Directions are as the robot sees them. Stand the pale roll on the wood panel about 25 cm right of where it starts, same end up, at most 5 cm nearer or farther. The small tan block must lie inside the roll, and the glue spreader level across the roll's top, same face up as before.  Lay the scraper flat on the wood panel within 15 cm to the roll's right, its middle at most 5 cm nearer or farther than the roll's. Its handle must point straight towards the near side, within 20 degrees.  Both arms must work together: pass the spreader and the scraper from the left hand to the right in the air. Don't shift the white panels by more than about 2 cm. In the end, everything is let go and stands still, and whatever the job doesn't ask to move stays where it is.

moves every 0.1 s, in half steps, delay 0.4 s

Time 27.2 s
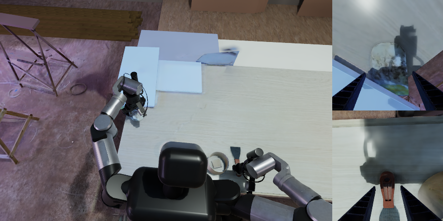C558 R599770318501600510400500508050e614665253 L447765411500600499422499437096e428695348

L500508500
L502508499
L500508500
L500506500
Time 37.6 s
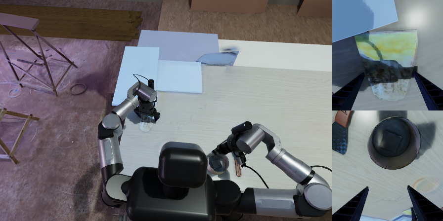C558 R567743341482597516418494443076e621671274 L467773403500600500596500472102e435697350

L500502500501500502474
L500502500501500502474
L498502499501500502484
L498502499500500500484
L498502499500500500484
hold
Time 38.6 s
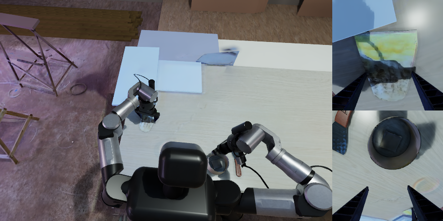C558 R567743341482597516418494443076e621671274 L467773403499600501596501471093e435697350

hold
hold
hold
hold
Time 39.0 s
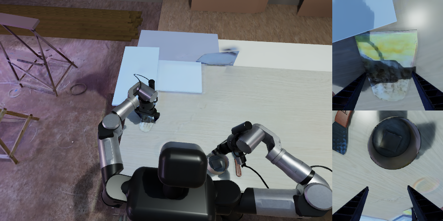C558 R567743341482597516418494443076e621671274 L467773403499600501596501471097e435697350

L502502499500500500479
L502502499500500500479
L500498500500500500484
L500498500500500500484
L500498500500500500484
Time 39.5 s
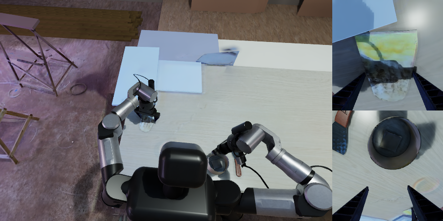C558 R567743341482597516418494443076e621671274 L467773403500600501596500472096e435697350

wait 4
R495500503502498501500 L507496488500498500490
R490500509502494501500 L514492476498496501490
R485500514502488501500 L524482467498490501490
R480498520503486503500 L534472462500482500490
R474498525505484503506 L543458468501472498490
R471498530505480503506 L547450475501464498490
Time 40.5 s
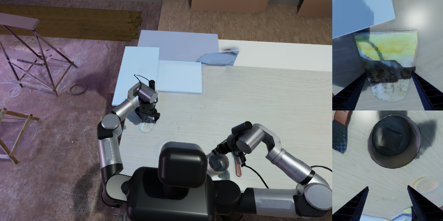C558 R566743342481597516418494443076e621672275 L468773401499600500596501473093e434697350

R465496534505478505508 L548446479502460499490
R462494539507476504505 L552448476502460499490
R462494539507476504507 L554454476501460498490
R462494539507476504505 L552460476501460498490
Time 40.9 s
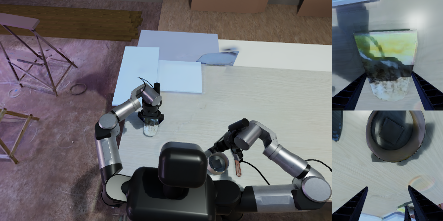C558 R561744346478596516426494433079e622674281 L474767394499600499600501492093e433694350

R462494539507476504506 L554468476500460500490
R460494537507476504500 L556472475500460500490e529470499
R461496539505476505507 L556478475502460499490e526470497
R462496539505476505505 L551484481502460499490
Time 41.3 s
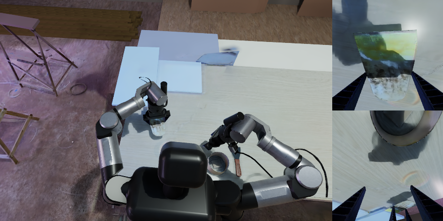C558 R553743353472595515439495421088e621679292 L484759389499600499597501525093e436689350

R466496536505478505506 L554488476502460499490
R469496531505480505500 L554486476502458499490
R474498527505482503505 L557486473501460498490
R477498524504486501500e484522533 L556486475502460499490
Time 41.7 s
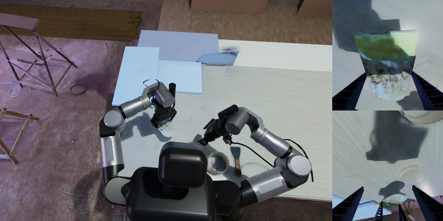C558 R545743361466593514455497411095e618684303 L495754383499600499584501555093e441685350

R482498519502490501500e486520524 L554486476500460500490
R487498514503492503500 L554486476499460498490
R496498507 L549486481501462498490
L545486482502468499490
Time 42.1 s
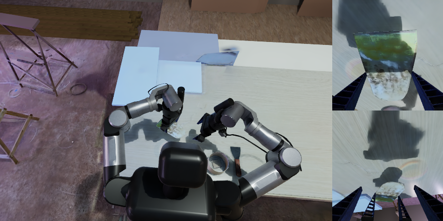C558 R538742367462592512469499405101e614687311 L505753378499600499561501579093e447683349

L533490485502476499490
L526492489502482499490
L513492495500492500490
L508494498
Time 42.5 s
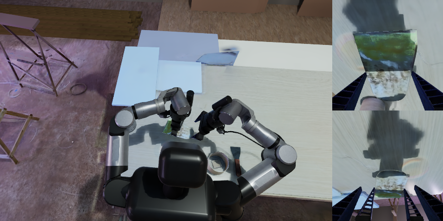C558 R536742369460591511474501404102e613690314 L515751373500600499535501594093e454681349

L502494501
L504494499
L504496499
L502496499
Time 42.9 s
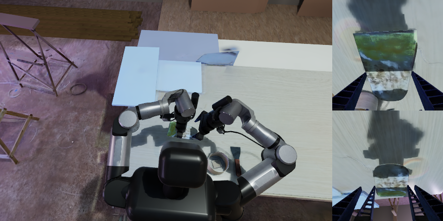C558 R536742369460591511474501404102e613690314 L519750371499600499525501597093e457680348

L502496499
hold
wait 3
R491518496498498499500
R482536494498496499500
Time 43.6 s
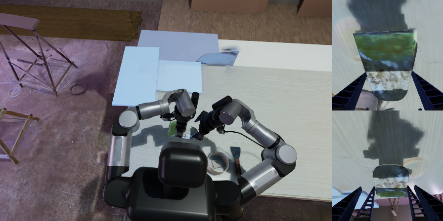C558 R536742369460591512474501404102e613690314 L520750371500600499525501597093e458680348

R478544493498496499494
R480544493498498499494
R485528491498498499468
R494510491498498501471
R499502496502498499483
R499502496502498499485
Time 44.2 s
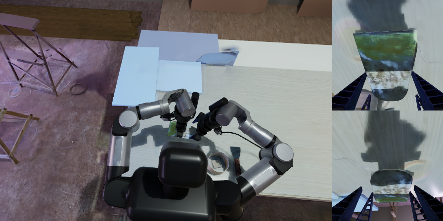C558 R533748370461591511474500403099e612692316 L520750371500600499525501597093e458680348

R499502496499498498485
R499502498499498498485
hold
hold
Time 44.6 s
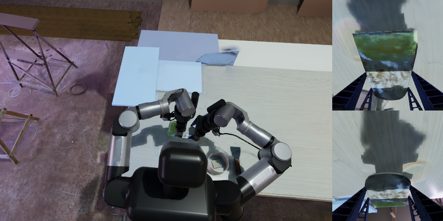C558 R532750369460591510475499403084e611694317 L520750372500600500525500597093e458680348

hold
L500500500500500500514
L500500500500500500511
L499478502500500500508
